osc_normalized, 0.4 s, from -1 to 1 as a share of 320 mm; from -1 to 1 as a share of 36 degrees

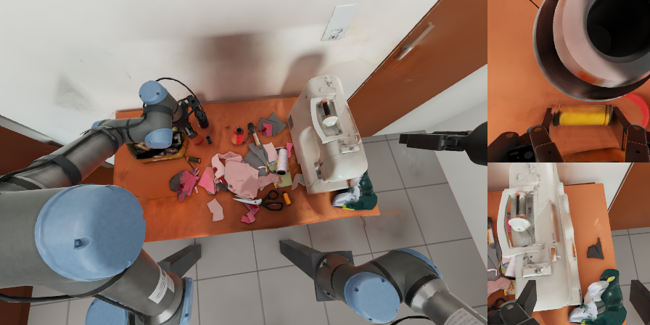R 376 -412 421, 46 0 -89, -1 -100 -1, 88. L 622 200 11, 8 -15 -98, -89 -46 0, 57. Camera 223 1 806, 28 -4 -96, -5 -100 2

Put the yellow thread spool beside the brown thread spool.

[0.000, 0.000, 0.000, 0.000, 0.000, 0.000, -1.00, 0.001, 0.000, 0.073, 0.000, 0.000, 0.000, 0.60]
